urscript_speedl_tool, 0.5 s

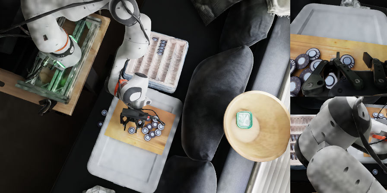R -82 1343 104, -19 65 -74, -98 -6 20, 60. Camera 1200, 0 98 22, 100 0 0

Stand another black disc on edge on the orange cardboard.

speedl(in_tool([-0.016, -0.001, 0.008, 0.01, 0.00, 0.00]), a=5)
rq_move(79)
